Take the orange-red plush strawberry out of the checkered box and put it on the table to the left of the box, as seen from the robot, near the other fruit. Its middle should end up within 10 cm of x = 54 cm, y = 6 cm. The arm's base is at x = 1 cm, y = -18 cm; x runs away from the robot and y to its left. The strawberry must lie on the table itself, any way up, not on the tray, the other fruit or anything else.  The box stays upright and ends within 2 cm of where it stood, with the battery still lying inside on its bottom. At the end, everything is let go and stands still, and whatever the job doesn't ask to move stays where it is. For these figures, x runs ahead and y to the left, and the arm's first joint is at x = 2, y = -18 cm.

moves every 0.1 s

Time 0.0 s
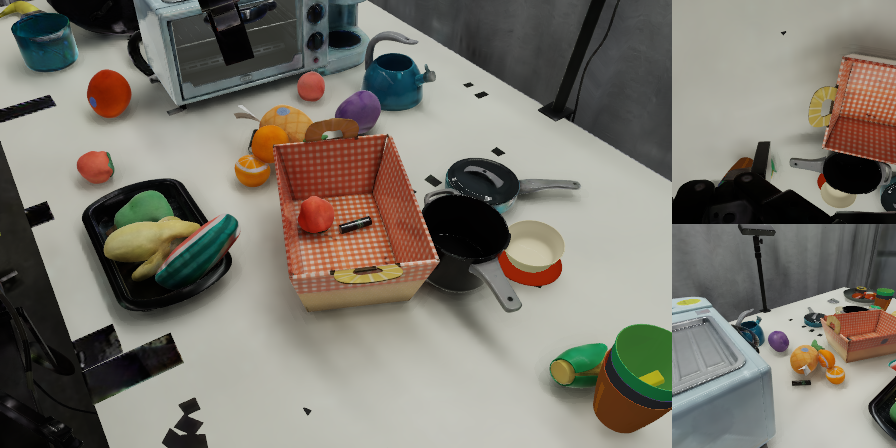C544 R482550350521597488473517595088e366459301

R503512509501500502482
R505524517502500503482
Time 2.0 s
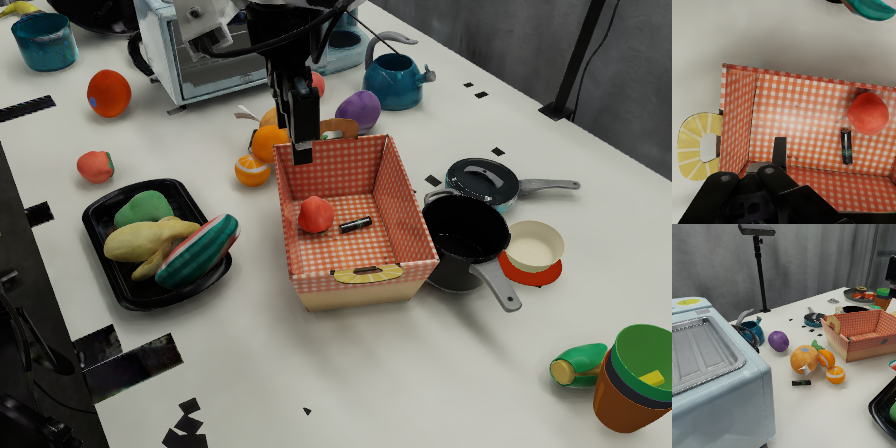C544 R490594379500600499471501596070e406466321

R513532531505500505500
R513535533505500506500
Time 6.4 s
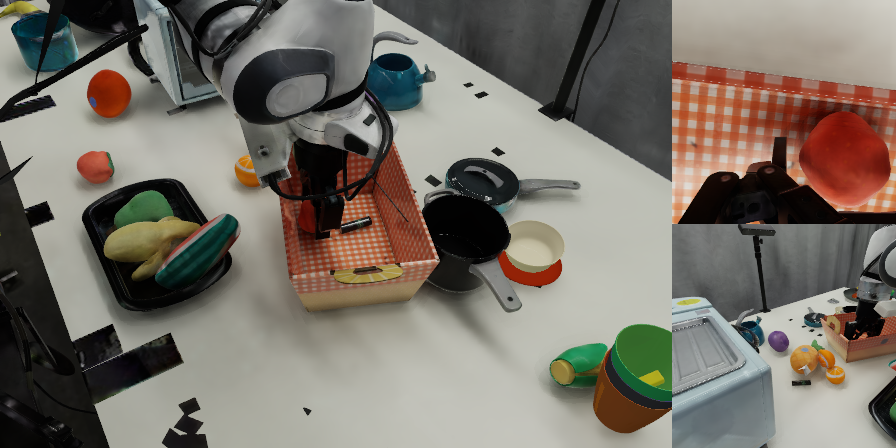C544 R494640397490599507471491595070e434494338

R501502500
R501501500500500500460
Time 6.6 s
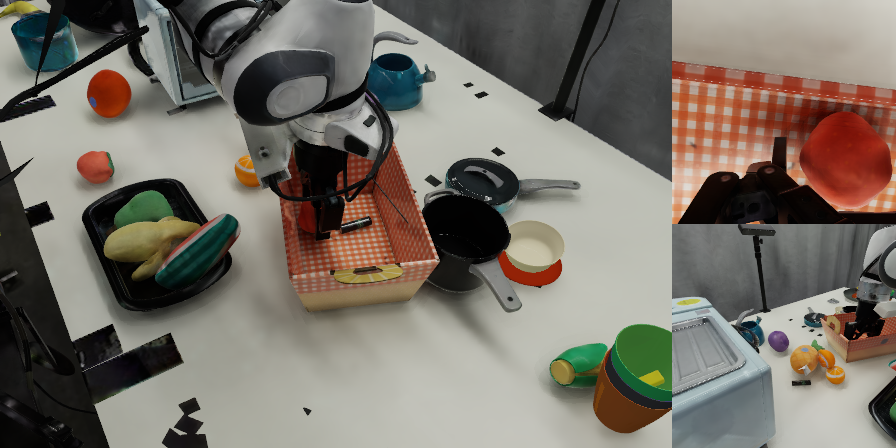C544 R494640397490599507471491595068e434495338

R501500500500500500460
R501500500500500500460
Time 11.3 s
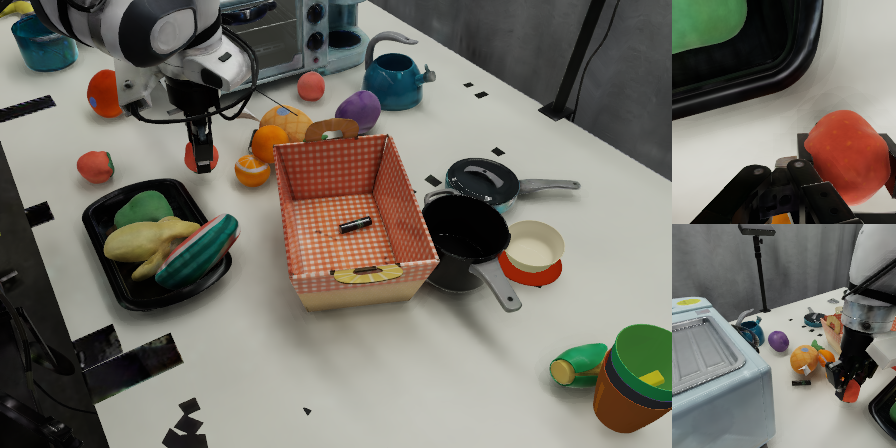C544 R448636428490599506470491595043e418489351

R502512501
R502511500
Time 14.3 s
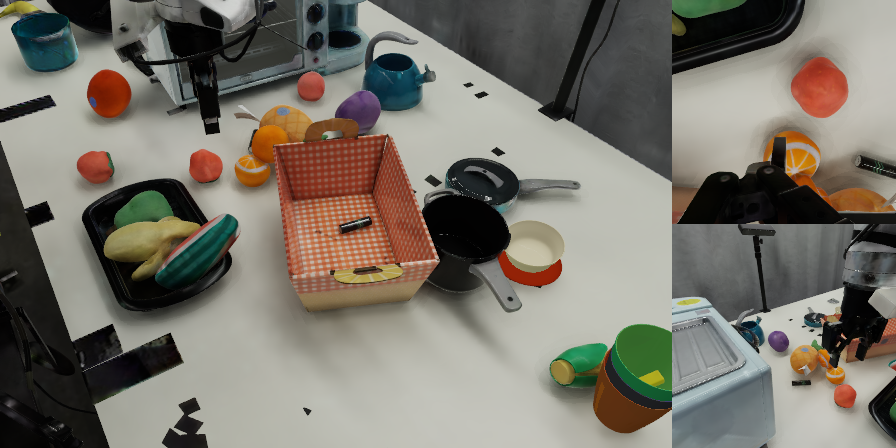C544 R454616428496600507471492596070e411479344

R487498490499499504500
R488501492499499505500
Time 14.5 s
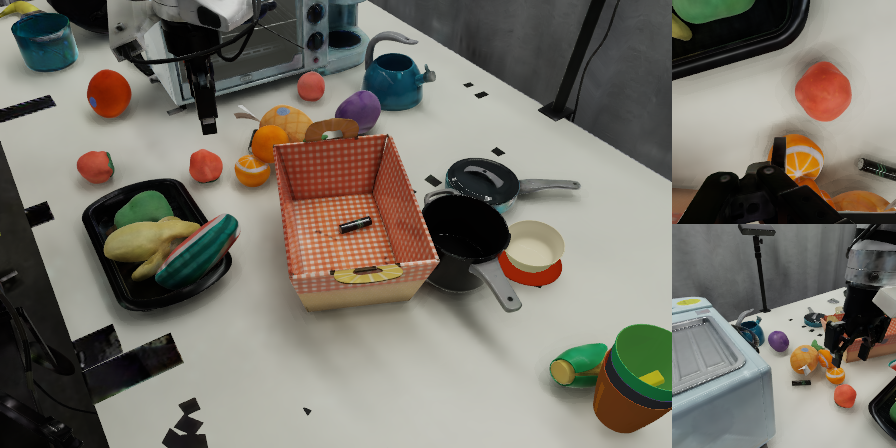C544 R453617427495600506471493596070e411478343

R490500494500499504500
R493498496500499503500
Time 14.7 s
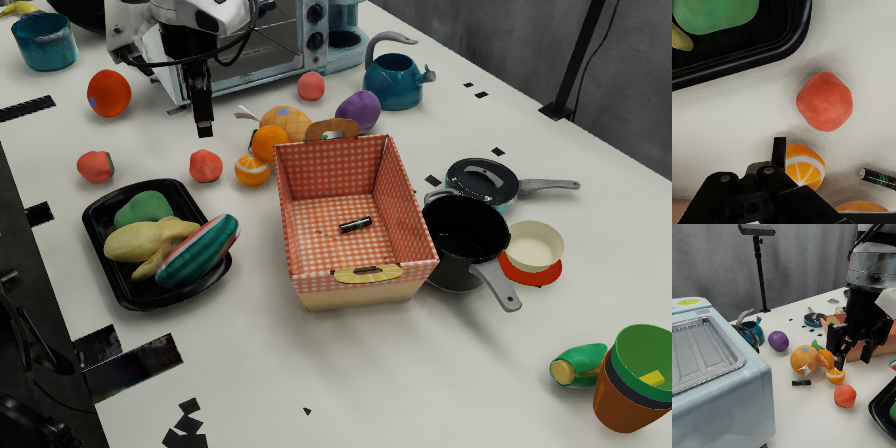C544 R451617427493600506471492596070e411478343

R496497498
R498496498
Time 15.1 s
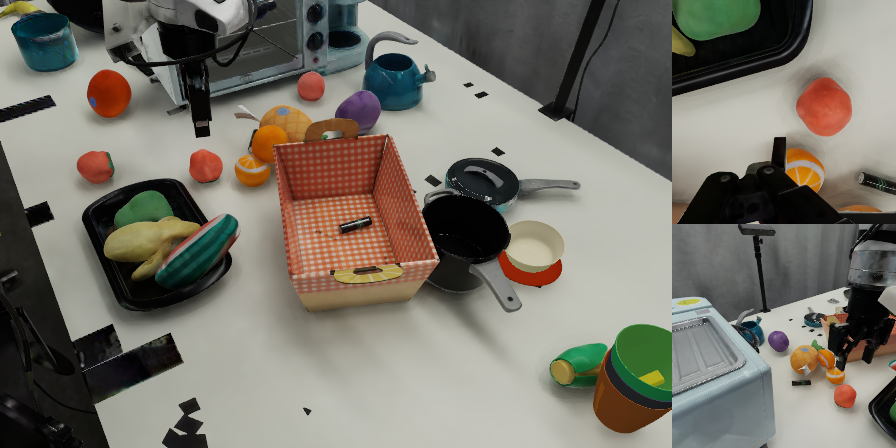C544 R450616426492599506471492595070e411478343

hold
hold
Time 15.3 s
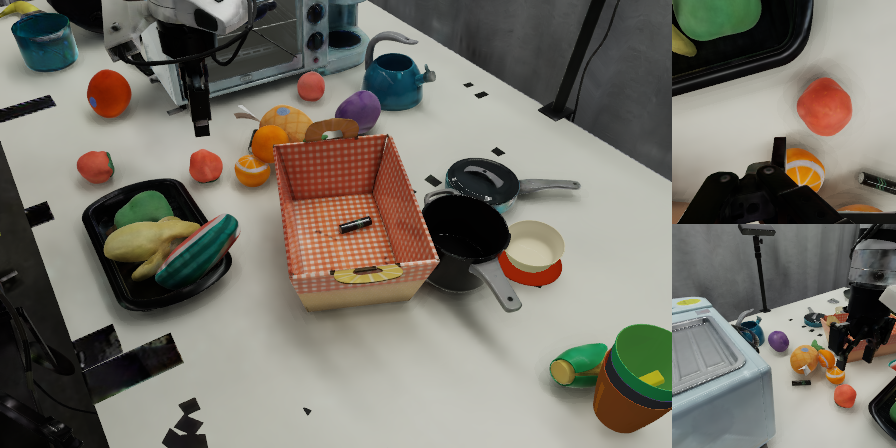C544 R450616426492599506471492595070e411477342

hold
hold
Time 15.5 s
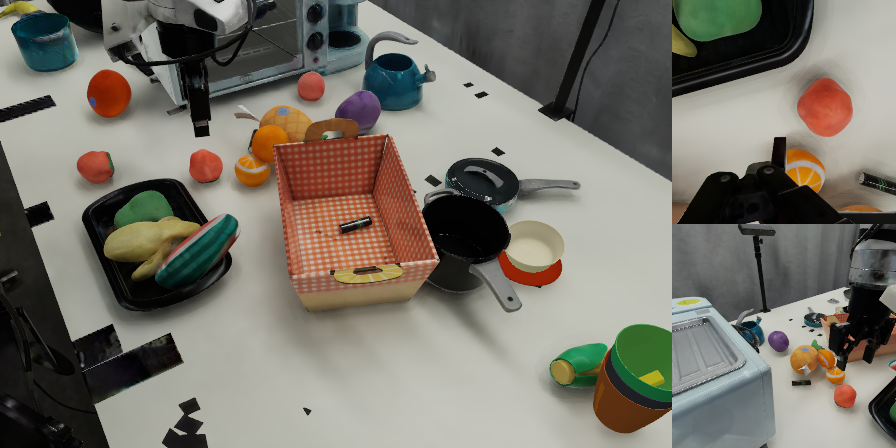C544 R450616426492599506471492595070e411477342

hold
hold
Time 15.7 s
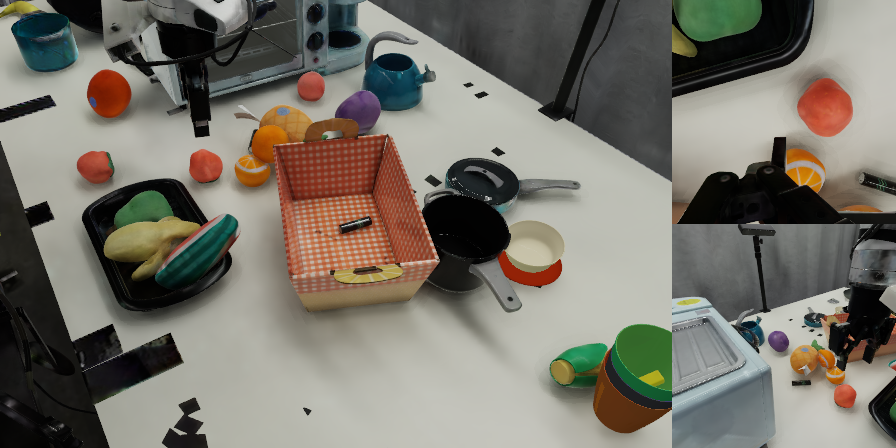C544 R450616426492599506471492595070e411477342

hold
hold
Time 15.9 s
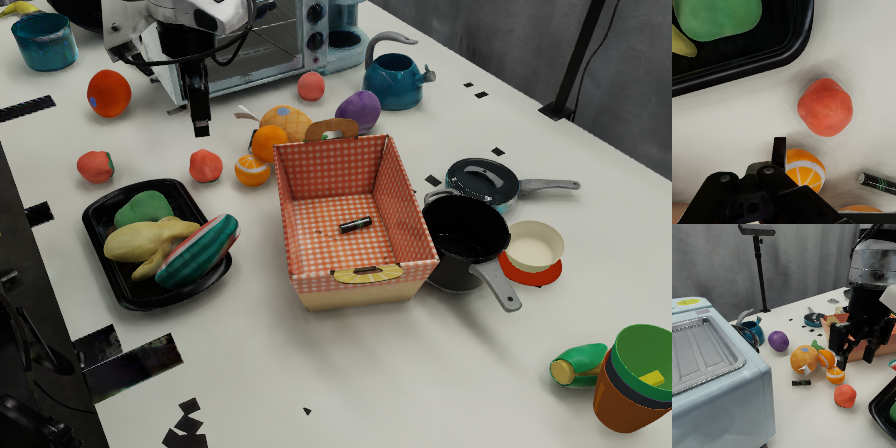C544 R450616426492599506471492595070e411477342

hold
hold
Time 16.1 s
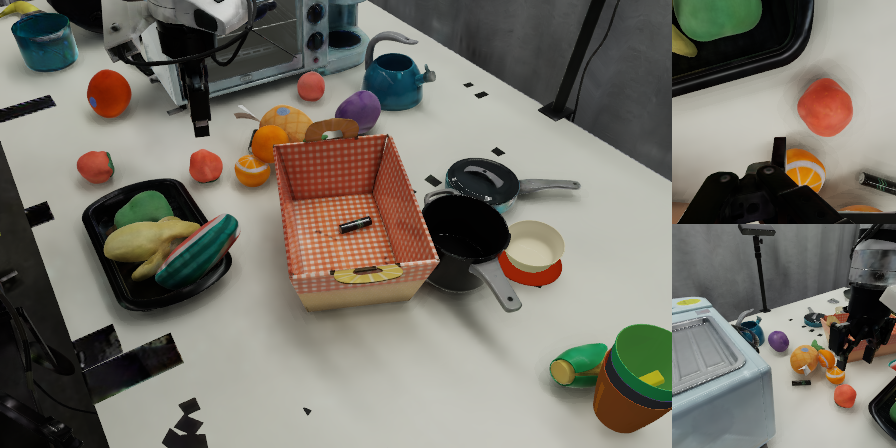C544 R450616426492599506471492595070e411477342

hold
hold
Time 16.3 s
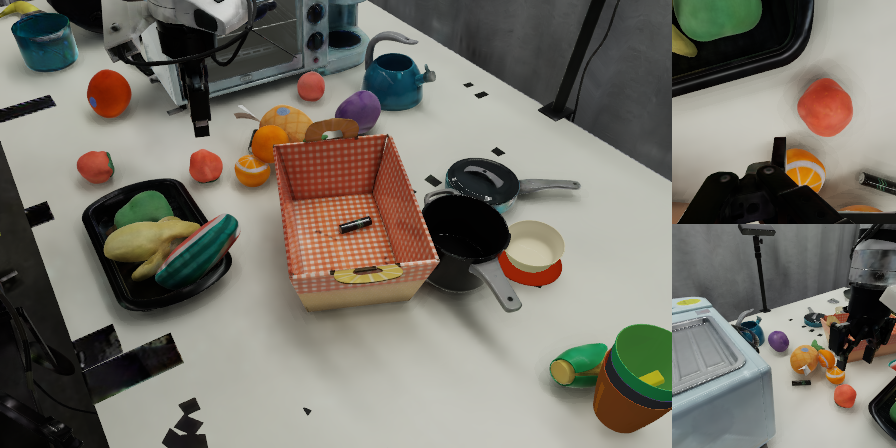C544 R450616426492599506471492595070e411477342

done
